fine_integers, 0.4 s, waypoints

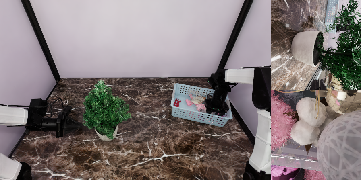R 347 -389 34, -15 4 -99, -20 -98 -1, 37. L 244 260 99, 20 -92 -33, 9 -32 94, 0. Camera -179 0 668, 76 1 -65, 1 -100 -1
34742,-38930,3352,-30889,3068,2344,3719,24374,25954,9936,18956,2228,1249,0

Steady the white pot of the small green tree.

34467,-38736,2647,-30882,3101,2464,3062,24380,25964,9936,18956,2232,1252,55
